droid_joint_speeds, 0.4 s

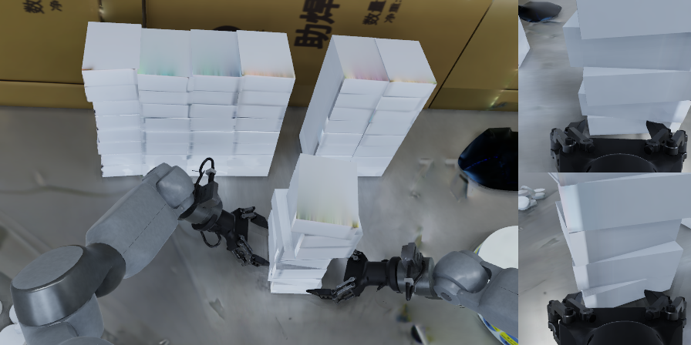R joints -35 33 -37 82 40 5 -30, 450 -119 18, 31 76 -57, 92 -39 -1, 89. L joints 10 -69 45 -43 -25 -13 60, 511 -30 30, -10 -81 -58, -99 13 -1, 89. Camera -4 202 1010, 58 -19 -79, -11 -98 15

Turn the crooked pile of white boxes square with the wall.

[0.12, 0.07, 0.00, -0.22, -0.02, 0.07, -0.26, 0.00, 0.02, -0.02, -0.02, -0.02, -0.01, 0.08, -0.10, 0.00]
